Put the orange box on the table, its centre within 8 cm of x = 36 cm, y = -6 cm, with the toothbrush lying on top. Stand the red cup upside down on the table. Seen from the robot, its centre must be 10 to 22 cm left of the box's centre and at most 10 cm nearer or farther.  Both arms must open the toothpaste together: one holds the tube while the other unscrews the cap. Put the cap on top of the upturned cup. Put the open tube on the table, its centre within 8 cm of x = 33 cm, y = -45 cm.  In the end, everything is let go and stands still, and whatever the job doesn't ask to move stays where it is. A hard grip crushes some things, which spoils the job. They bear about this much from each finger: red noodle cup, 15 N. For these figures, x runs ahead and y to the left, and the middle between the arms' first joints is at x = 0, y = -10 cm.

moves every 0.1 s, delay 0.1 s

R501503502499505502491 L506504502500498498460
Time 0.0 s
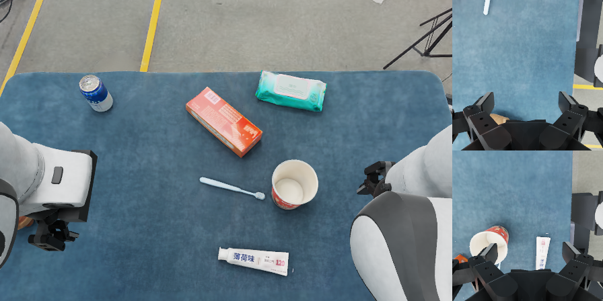C567 R560645278498600498496498400085e556557162 L435641281501600501499501400085e432558162

R501506504498510503491 L512508505499496496460
R502513509495524508494 L529518511498491491460
R504520514493536512500 L545528517497486487460
R506527520490546516500 L559538523496481484460
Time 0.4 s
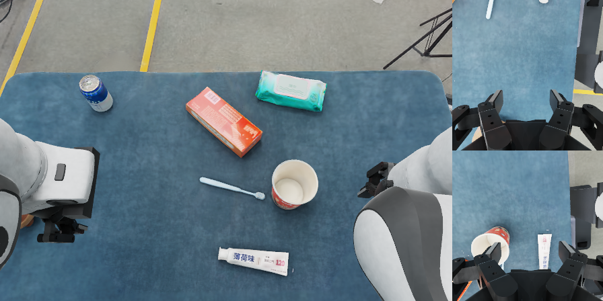C567 R560647279489599496473493404076e556556166 L442644284510599501507500400049e431556168

R508532525489552517500 L567545526495479482460
R508535527487556518500 L570549526493478481460
R508536528485557518500 L569550526491477480466
R508535528481557518500 L568550527490477480475
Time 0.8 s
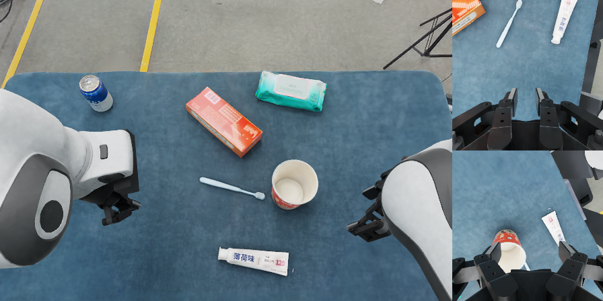C567 R562655284471596496434477428076e556552177 L460655291528596500524494403016e431552180

R508535528478556518500 L568549528489477481484
R509534529474554518500 L568547530488478481493
R509535529471552518500 L569546532487478482500
R509536529468550519500 L569546533486479482500
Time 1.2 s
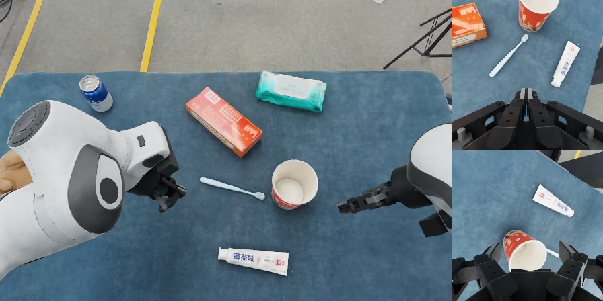C567 R563664290451587498414452481076e559550193 L480668298548588499541477412001e434551200

R509535528466549520500 L569548534485481482500
R508534527463547521500 L566549534486483483499
R508534527461545521500 L563551534488485484499
R508534526458542521500 L550552528491489488499
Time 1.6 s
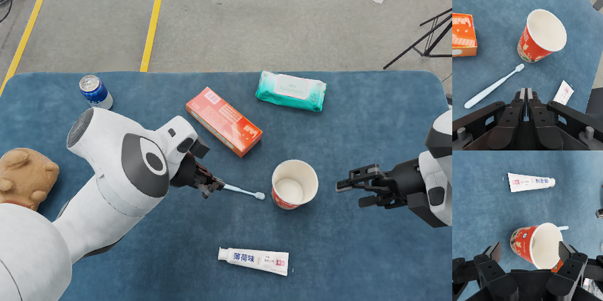C567 R566674298433574499434441547076e566553215 L502681306566575497551453427001e441555223

R508534527455539522500 L539551522495492492499
R508534527453536522500 L525541515498496496499
R509534528452535523500 L515530511500498498499
R508535527453532522500 L509517508
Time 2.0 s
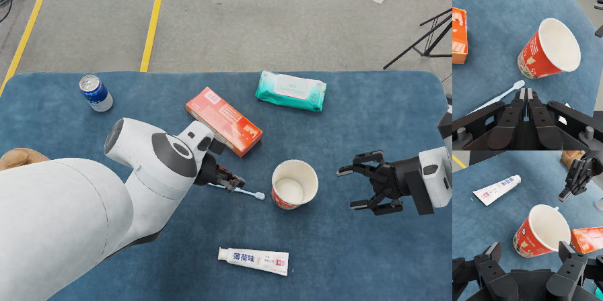C567 R567683304418558499472463589076e574561233 L509693309569572496551447432001e446560235

R508536526454531522500 L505508507
R502538521464523518500 L503504505
R496540516473517514500 L502502504
R493532511484509509500 L502503503
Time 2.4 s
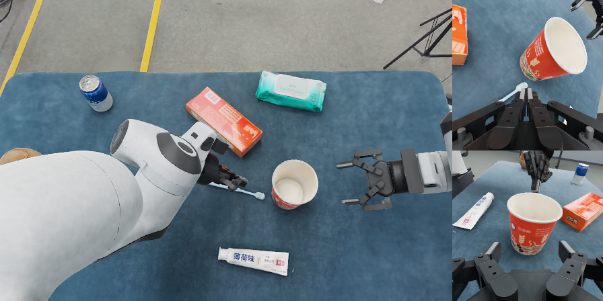C567 R568693309411545502498492600076e579570245 L510693310570572497551448432001e447561237

R492523508491504506500 L502503502
R494511506495502504500e498514515 L502503501
R496503506497501503500e496508510 L501503500
R497500505497501502500
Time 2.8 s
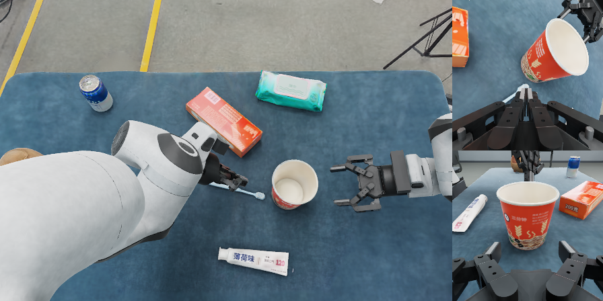C567 R566699310409542503502498600076e581576250 L510694311570572498551448431001e447562238

R498499503
R498500502
hold
hold
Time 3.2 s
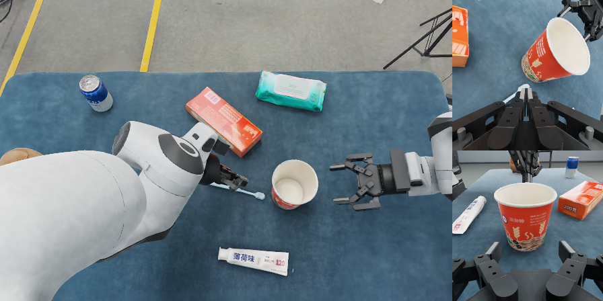C567 R566698310409542502502499600076e580576251 L510694311570572498551448431001e448562238

R499502501
hold
hold
hold
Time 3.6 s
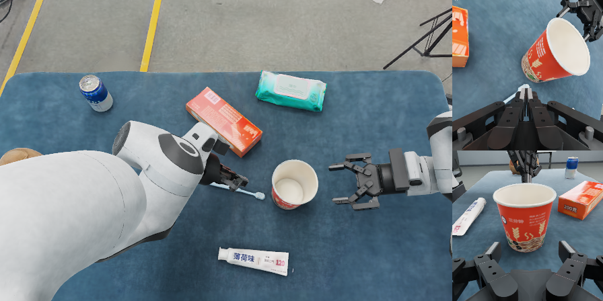C567 R566699310409541502502500600076e580577252 L510694311570572498551448431001e448562238

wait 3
R492501499 L507503499
R484504498 L514508497
R472508496 L527515495
R462512493 L537523493
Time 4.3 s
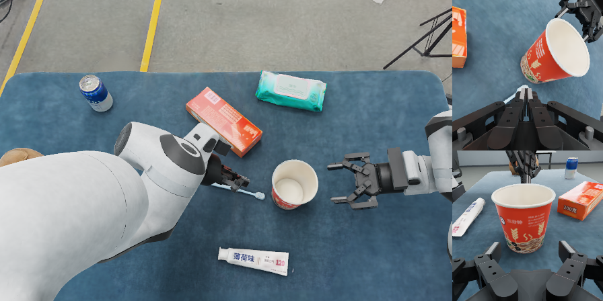C567 R562699311408539502502501600076e578577253 L514696310570571499552448432001e450563239

R462513493 L538523494
R467512494 L534520497
R476509495502500497500 L525514501
R484506496503500497500e488494498 L518508504
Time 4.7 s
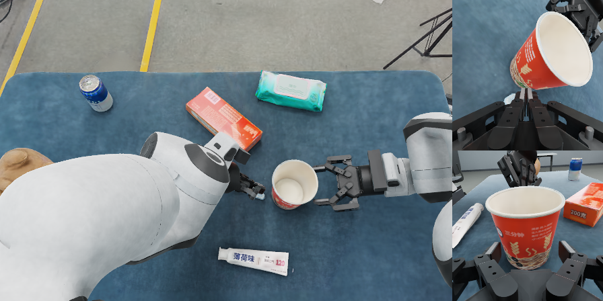C567 R552701310408538500502503600076e575577254 L524701307570572498551448432001e453566242

R489503496503501497500e489493497 L513504505
R491503496503501497500 L512502504
R493502496503500497500 L510501502
R494501496503500497500 L510501500
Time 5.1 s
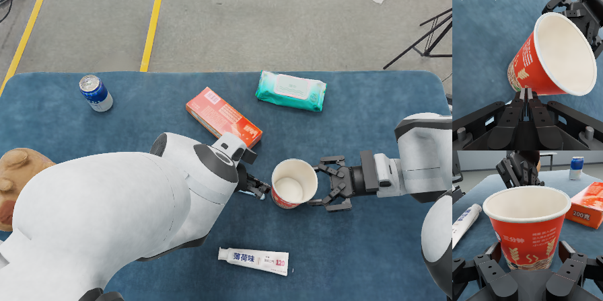C567 R550702310408539500502503600076e573577254 L525702309569572499552449431001e455567243

R495501496504500497500 L509501498
R496501496504500497500 L509500498
R496498496503500498500 L509498497
R496496496503500498500 L509496497
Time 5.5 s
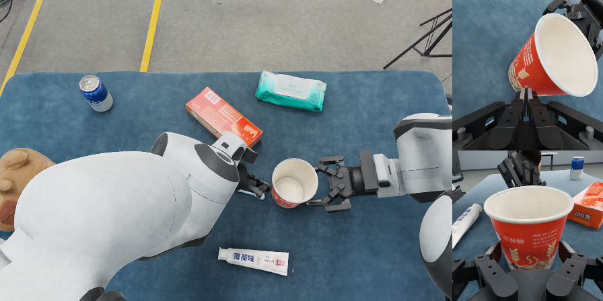C567 R550702310408539501502502600076e573577254 L526702309569572499552449431001e455567243

R495490497503500500500 L508490497
R494484497503500502500e493490492 L508483498
R491475496506500505500e494488489 L505474497
R488467495508500508500 L502466495
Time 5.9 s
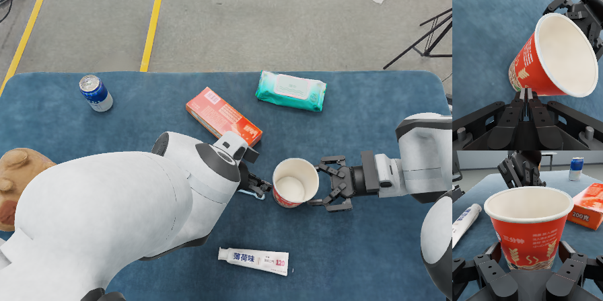C567 R551700310408538502502501600076e572576253 L526700310569572500552450431001e454566242

R481461492514498511500 L495459491
R474459489520497513500 L488455488497499500499
R465460485527495514500 L478454484497499500499
R458463482533494515500 L472455480497499499499
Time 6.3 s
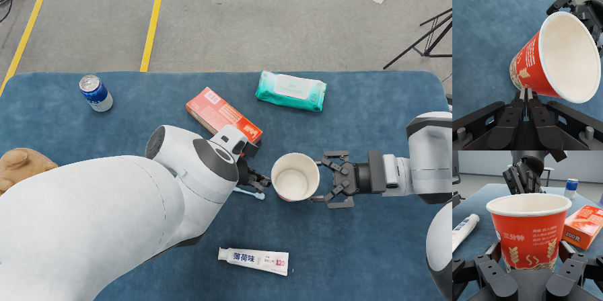C567 R547690311404528506502484599076e572574251 L524692310568573501553451431001e452562237

R451469479538493515500 L465460477496499498499
R447474477541491514500 L460464475496499498499
R444481477542490512500 L457471473496499498499
R443487477543490511500 L456476472496499498499
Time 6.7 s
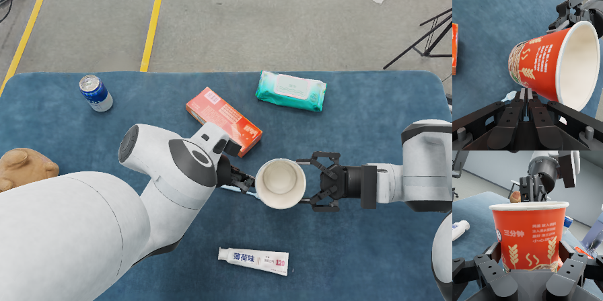C567 R533683307401510506499444583076e571572250 L510685307568573504556452433001e445557228

R444491478543490509500 L456480472496500497499
R445495479543491507500 L457483471497500497499
R446498480544492505500 L457485471497501497499
R446499481544493504500 L457487470498501497499
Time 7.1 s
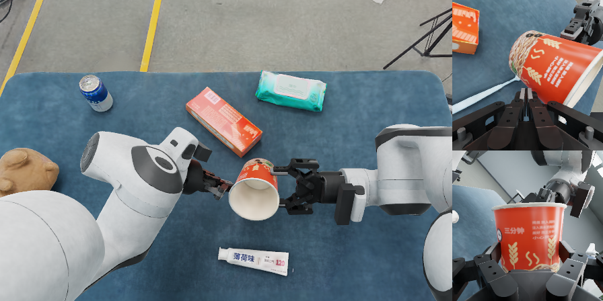C567 R519681302400502500498414551076e568573251 L496683303568573505558451435001e440553221

R445500482544495503500 L457488469498502497499
R445501483544496502500 L456489468498502497499
R446501483544497501500 L457491468498502498499
R446500483544497501500 L457491467498502498499
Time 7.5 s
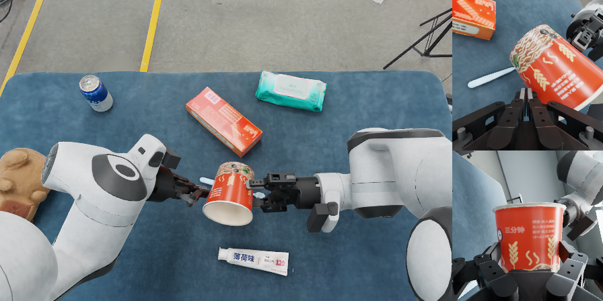C567 R506681298400499497500401515076e565573252 L483682300568573507559451437001e436552215

R447499483544497501500 L458492467498502497499
R447497482544496500500 L459492467498502497499
R447496482545495500500 L459492468498502497499
R447495481545493499500 L459493468498502497499
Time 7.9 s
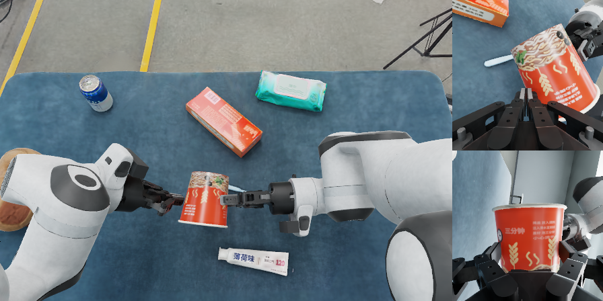C567 R490682294400499493503406467076e559572252 L467682294568573508561451438001e432551209

R447494481545491498500 L459493469498501497499
R447494481545489496500 L460493469498501497499
R448494481546488494500 L460494470499501497499
R448494482546487492500 L461495471499501497499
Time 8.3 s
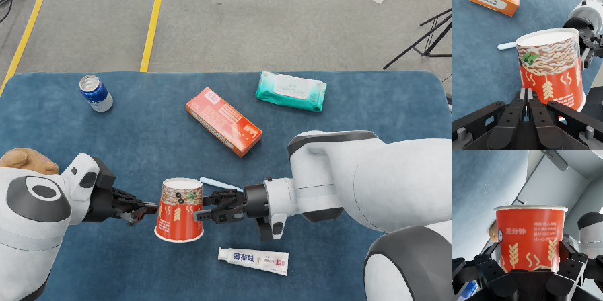C567 R477683290401505486505425434076e553571249 L454682290568573508562450439001e429550205

R452497483546487489500 L464498472499501497499
R455500484547487487500 L467502473499501497499
R462506485545488485500 L473507475498501497499
R468511485543490484500 L479512477498502497499
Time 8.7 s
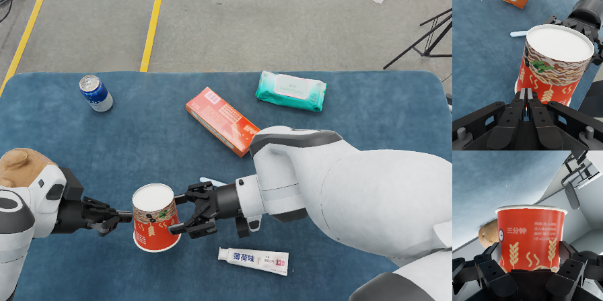C567 R463685287405526481509465407076e546566242 L440684285567574512564452440001e427550204

R477517486538492484500 L488519479498503497499
R484522487533494484500 L495524481497504496499
R490523489525496485500 L502527483497504496499
R494523492519497486500 L506527488497503496499
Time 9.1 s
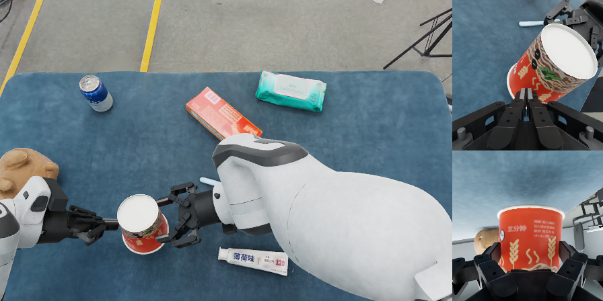C567 R458693284412546488510493401076e541563237 L435691282567574511563451440001e426551210

R496518495513498489500 L508524492498502496499
R497514497509498491500 L508521494498502497499
R496510498506498494500 L508516495498502498499
R496508499504498496500 L508511496498502498499
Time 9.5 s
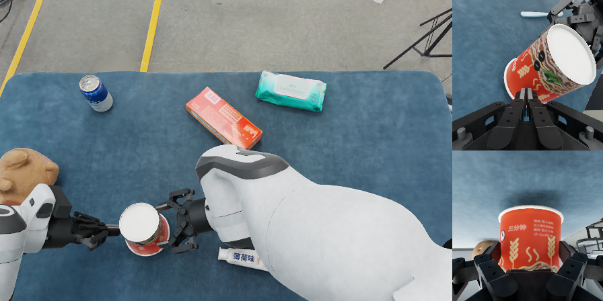C567 R459697283416554491511500401076e539563236 L435697281568573510562450440001e425552217

R496505499503499498500 L508507497
R496504500503499498500 L508503498
R495503500502499499500 L508501497
R495503500502499499500 L508500497
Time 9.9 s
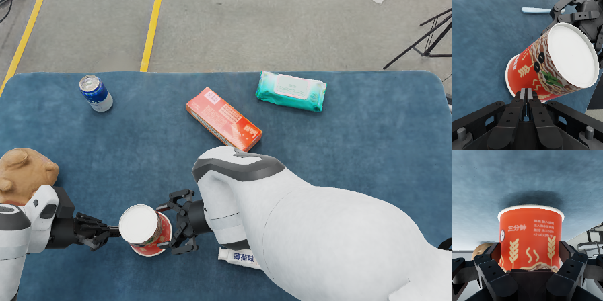C567 R459698284417555491511500401076e538563236 L435698281568573509562449440001e425553219

R495502500 L507500497
R495502499 L507500497
R495502499 L507500497
R495501500 L507499497
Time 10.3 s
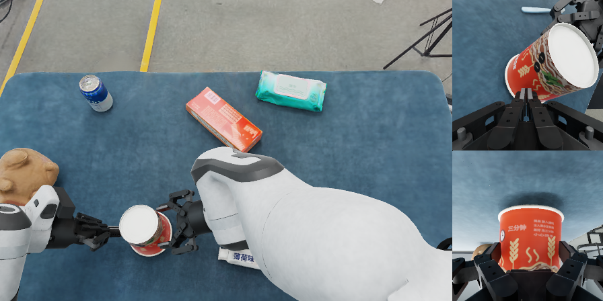C567 R459698283417556492511501401076e538563236 L435698281568573509562449440001e425553219

R495500500 L507499498
R495500500 L507498498
R495500500 L507498498
R495500500 L507499498
R495501500 L507500498
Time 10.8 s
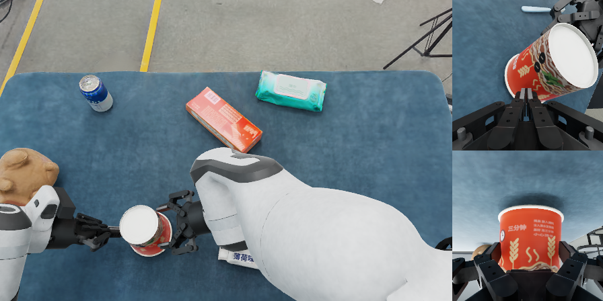C567 R459699283418556492511502401076e538563236 L435699280568573509562449440001e425553220

R495504500502499502500 L507502498
R495507500503499503500 L507505498
R495509500503499503500 L507507498
R495511500502499503500 L507509498
R495510501501499503500 L507509499
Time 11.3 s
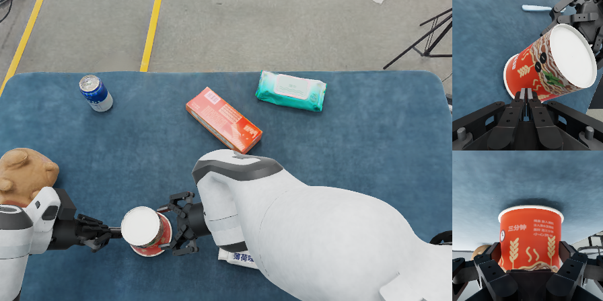C567 R459702283417555493511505401076e537565238 L435701280569572509562449440001e425554222

R494509502501499503500 L507509500
R494506502 L506507500
R495504502 L507504500
R497503502 L506502499
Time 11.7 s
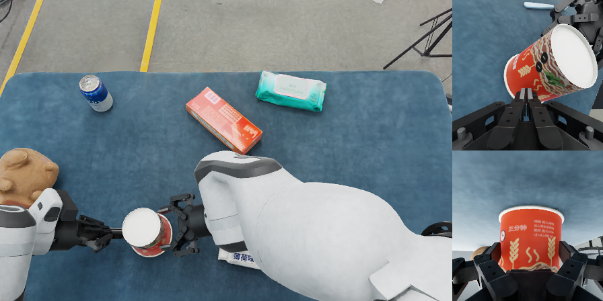C567 R459703283417555494511505401076e537565239 L435702280568572509562449440001e425554224

R499503502 L504501498
R513500503501498502509 L495491498
R527497504502497502509 L487481498500502498499
R538492502509488499507 L487462499501503498499
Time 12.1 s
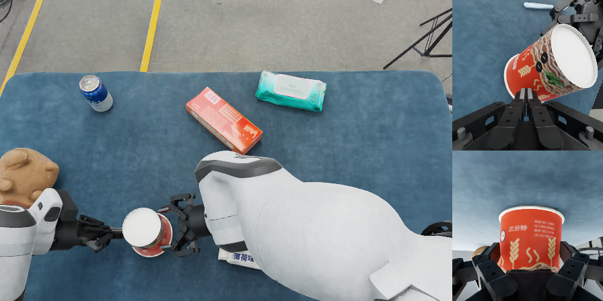C567 R460703283417555494512507401085e538565239 L435702280569572508561449439001e425554222

R547487499516480497500 L487444500502503497499
R548481493524470494500 L491431502504504496499
R545474488530464493500 L494425502506505496499
R543471484534459492500 L498431504509508494499
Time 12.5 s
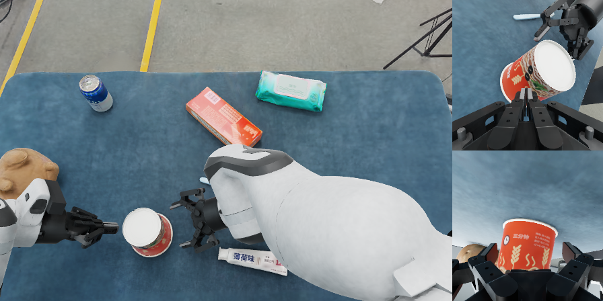C567 R471701284424563484542529414085e541562235 L434685283573569507553451431001e425552212

R543471482536458490500 L500440505511512493499
R546475482537457490500 L501455507514516491499
R547478482537455490500 L500467509516520490499
R548482481535453490500 L499478510517521490499
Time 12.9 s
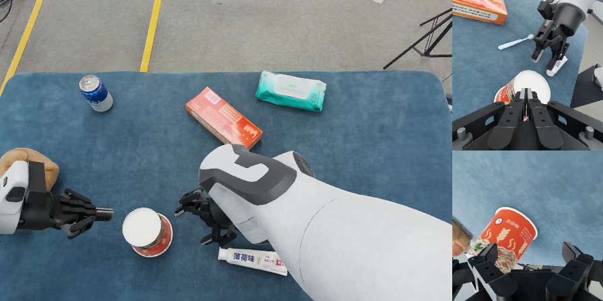C567 R479696282436574478572548450085e544558227 L437671287579561506539458418001e425551205

R548485481533452491500 L499485513517522490499
R548488482530450491475 L498491512514518491540
R548490482528449492475 L496495512511514493540
R549493483526447492478 L494498507506509495540
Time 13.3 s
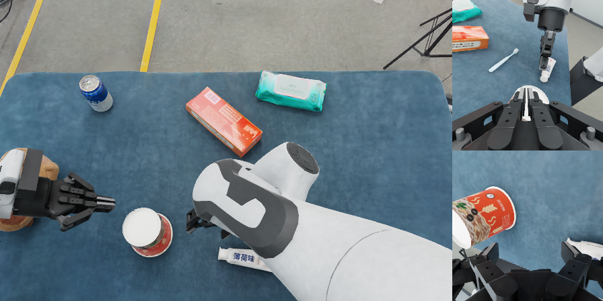C567 R490693278454585475586550508074e547554218 L439666290584554500519470406014e424551210

R548496483524446492486 L492499503503505497539
R548499484521446492495 L491499500501502498530
R548500484519445492500 L491499499500500499521
R547501485517446492500 L491498498499500499512
